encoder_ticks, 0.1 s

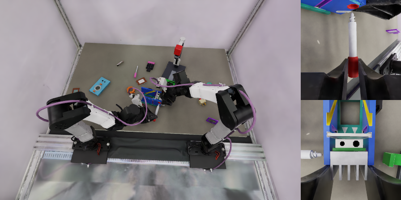R joints 29 92 47 -11 -30 -38, 276 -75 49, 17 68 -72, 97 -24 0, 49. L joints -64 87 18 41 -11 -64, 158 -20 55, 55 -70 -46, -17 -63 76, 18. Camera -192 -1 869, 49 1 -87, 4 -100 2
2380,3096,2587,1919,1708,1615,49,1316,3039,2252,2520,1920,1323,18

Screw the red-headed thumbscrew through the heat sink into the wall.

2380,3096,2587,1919,1709,1615,35,1316,3040,2256,2522,1919,1328,3
